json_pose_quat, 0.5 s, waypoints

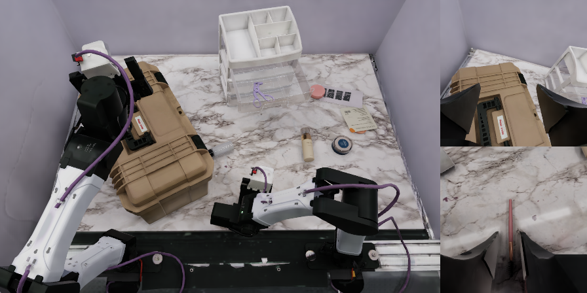R 197 -72 19, 85 -23 -47, -26 -97 1, 31. L 343 264 384, 98 16 -8, 17 -97 18, 87. Camera -165 41 952, 49 -1 -87, -2 -100 0
{"right": {"position": [0.197, -0.072, 0.019], "rotation": [0.073, 0.851, -0.107, 0.509], "gripper": 0.031}, "left": {"position": [0.343, 0.264, 0.384], "rotation": [0.010, 0.725, 0.126, 0.677], "gripper": 0.087}}

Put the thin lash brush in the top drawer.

{"right": {"position": [0.194, -0.070, 0.017], "rotation": [0.072, 0.859, -0.110, 0.495], "gripper": 0.000}}
